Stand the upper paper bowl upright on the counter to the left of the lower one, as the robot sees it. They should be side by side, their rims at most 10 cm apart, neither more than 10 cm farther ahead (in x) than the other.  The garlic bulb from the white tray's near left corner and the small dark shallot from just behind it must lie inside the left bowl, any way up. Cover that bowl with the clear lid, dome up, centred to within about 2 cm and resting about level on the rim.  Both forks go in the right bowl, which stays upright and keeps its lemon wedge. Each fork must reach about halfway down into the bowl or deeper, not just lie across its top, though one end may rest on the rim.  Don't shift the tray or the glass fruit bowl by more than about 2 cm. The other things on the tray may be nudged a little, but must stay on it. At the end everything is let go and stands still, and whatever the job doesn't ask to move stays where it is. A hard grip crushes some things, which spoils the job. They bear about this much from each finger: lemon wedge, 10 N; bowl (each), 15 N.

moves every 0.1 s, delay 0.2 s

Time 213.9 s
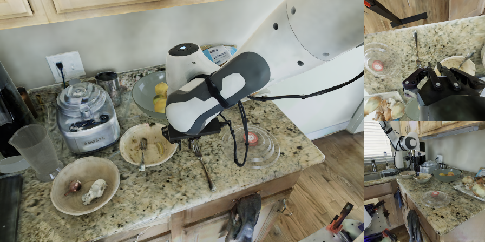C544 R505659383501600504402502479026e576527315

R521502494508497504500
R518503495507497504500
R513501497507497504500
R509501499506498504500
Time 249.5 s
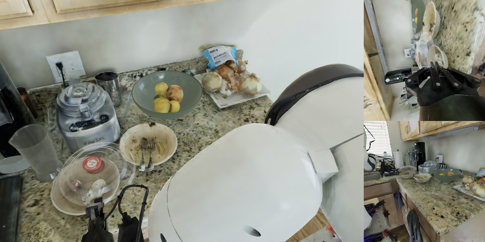C544 R445656334473530591509595471010e543547285

R491515498496488499491
R498521497496493500491
R500525495496495500491
R500524495496496501491
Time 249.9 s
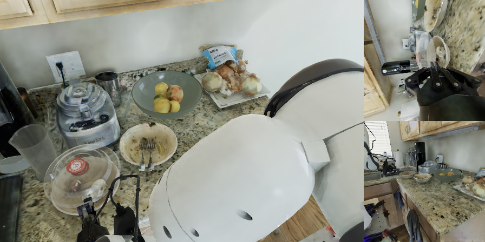C544 R439657335461531587514595473010e543547287

R499524496496497501491
R497522496497497501491
R496520496497497501491
R496517496497497502491
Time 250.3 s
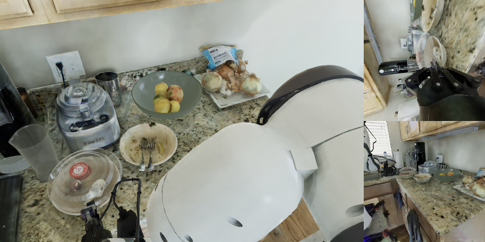C544 R439662335460531586516595473010e541549287

R496516496497497502491
R496515496497497502491
R497516496497497502491
R497513496497497502491
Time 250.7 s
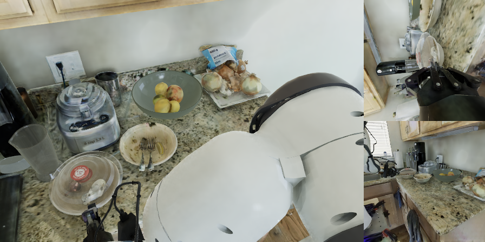C544 R439665335461531586516595473010e540551286

R497511496497497502491
R497508496497497502491
R497507496497497502491
R498506495497497502514
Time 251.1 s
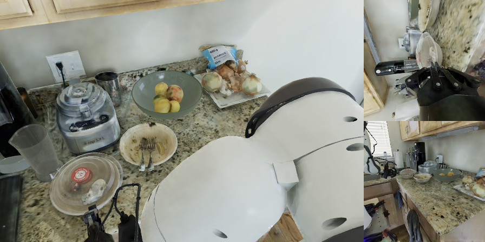C544 R439667335460531586516595473010e539553286

R499507495497497501500
R501506496497498500515
R503504498497499500507
R504501499
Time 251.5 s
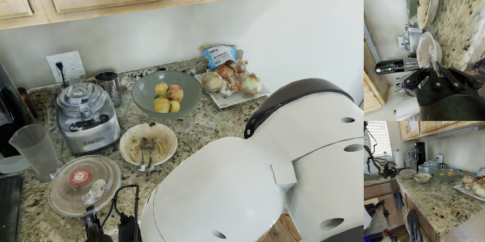C544 R438668334458532585515595472021e539553286

R504500499
R504499499
R504499499
R504499500
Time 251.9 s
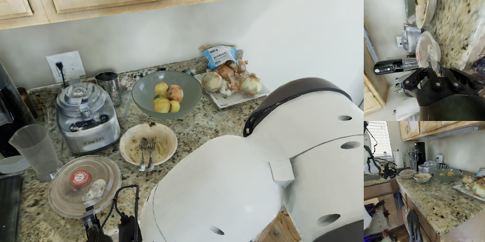C544 R438669333457533584515594470025e538553287

R504498500
R503498500
R503497500
R502496499
R501497499
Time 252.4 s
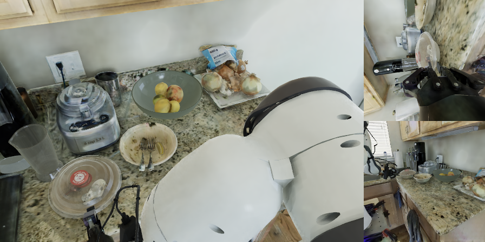C544 R438669333458533584515594470025e539553287

R500498500
hold
hold
hold
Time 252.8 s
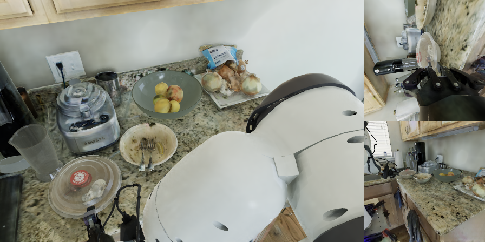C544 R439668333457534584515594470025e539552287

hold
R502499495
R504497489
R509491479
R514485471
R517469470
R519456471503502500500
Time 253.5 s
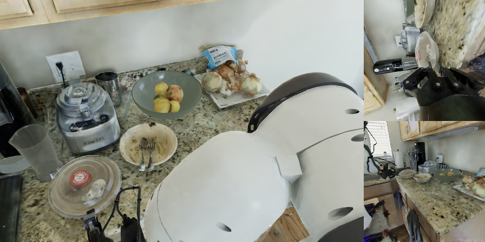C544 R439668330456535583516594469025e540551287

R519439476503503499500
R518428480503503498500
R518430485502503498500
R518437487502503498500
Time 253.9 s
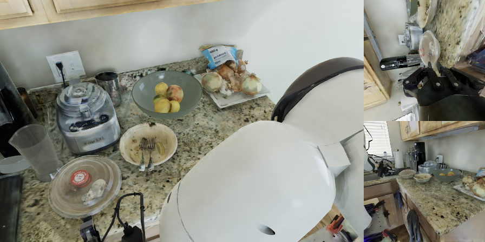C544 R442658321455534582514594469025e546544286

R517459493502503498500
R515479496502503497500
R512494499503503497500
R510500500503503497500
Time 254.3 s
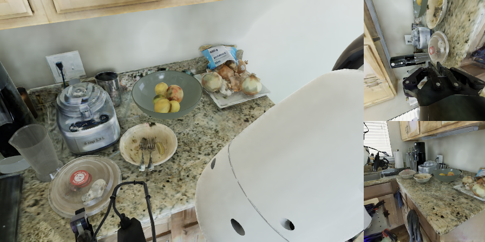C544 R444640317454534582514594468025e556535286

R507501500503503497500
R506499499502503498500
R503499498502503498500
hold
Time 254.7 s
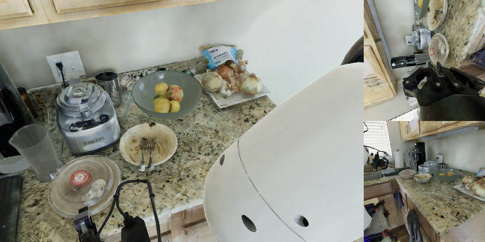C544 R446640318456534583515594469025e558534287

hold
R497500501
R496501502
R496501502
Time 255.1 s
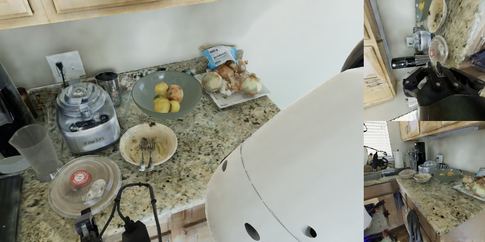C544 R448639317458533584515594470025e558534286

R497502502
R498502501
R499502500
hold
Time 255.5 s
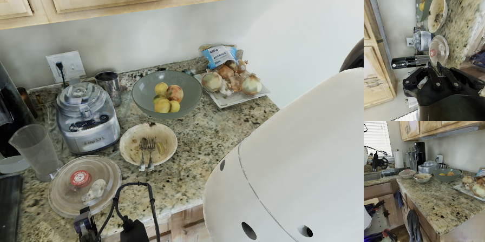C544 R447639317458533585515594471025e558534286

hold
hold
hold
hold
